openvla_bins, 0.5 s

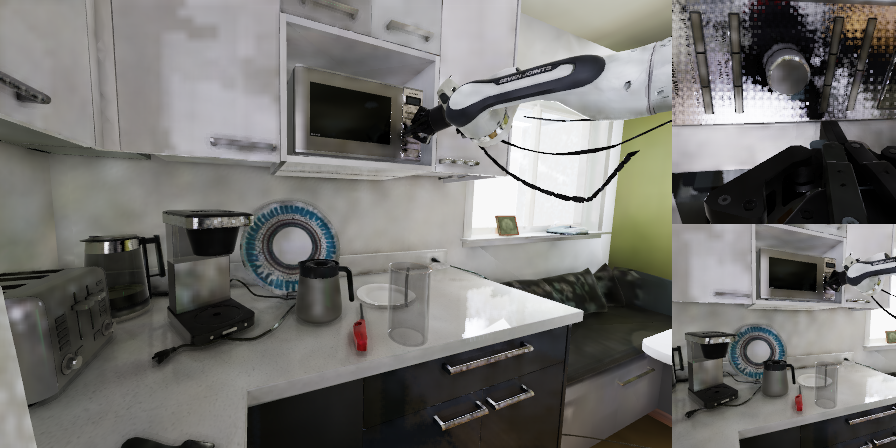R 251 -321 851, -56 6 83, 7 100 -3, 0. Camera 368, 1 -100 -9

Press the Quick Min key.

128 128 128 128 128 129 0
